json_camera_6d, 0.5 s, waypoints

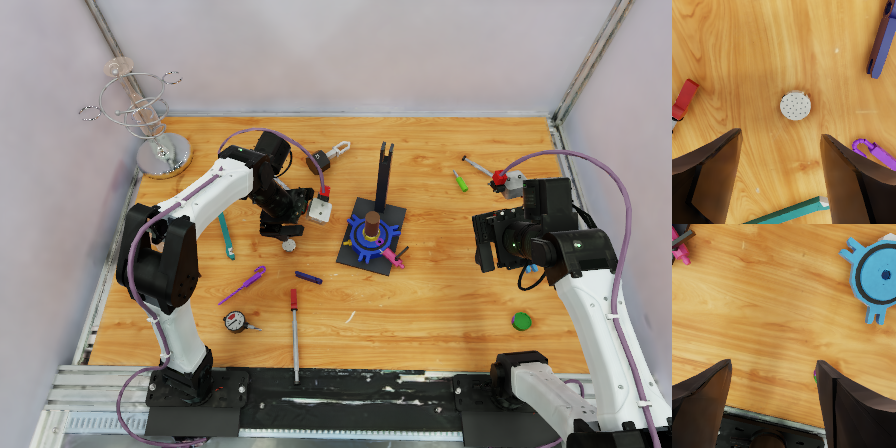R 299 53 840, -12 -7 99, 97 -22 11, 62. L -105 5 1006, 45 46 76, -21 89 -41, 54. Camera 962, -2 -50 -86
{"right": {"position": [0.299, 0.053, 0.840], "rotation": [-0.206, -0.974, -0.098, 0.971, -0.216, 0.106], "gripper": 0.062}, "left": {"position": [-0.105, 0.005, 1.006], "rotation": [0.866, -0.027, -0.499, -0.209, 0.887, -0.411], "gripper": 0.054}}

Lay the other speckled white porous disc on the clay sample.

{"right": {"position": [0.299, 0.052, 0.840], "rotation": [-0.206, -0.973, -0.101, 0.971, -0.216, 0.106], "gripper": 0.063}, "left": {"position": [-0.124, 0.023, 1.035], "rotation": [0.877, 0.035, -0.480, -0.298, 0.823, -0.483], "gripper": 0.054}}
